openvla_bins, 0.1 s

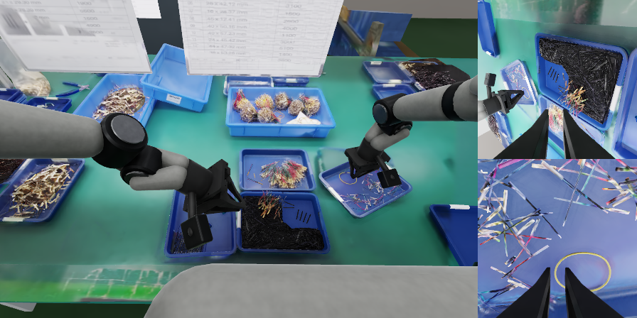R 353 47 713, -1 67 74, -97 18 -18, 13. L -1 90 463, 70 48 52, -71 47 51, 12. Base. Camera 568, 1 -68 -74

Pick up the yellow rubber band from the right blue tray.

129 127 128 129 128 128 0 128 128 128 128 128 128 36 128 128 128
